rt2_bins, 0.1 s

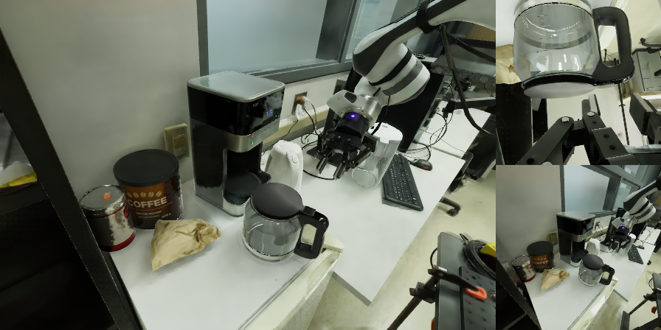R 526 -2 336, 0 82 -57, -99 6 9, 37. Camera 419 514 658, 46 -69 -55, -80 -59 7

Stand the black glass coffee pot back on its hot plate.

0 127 129 122 128 128 128 149
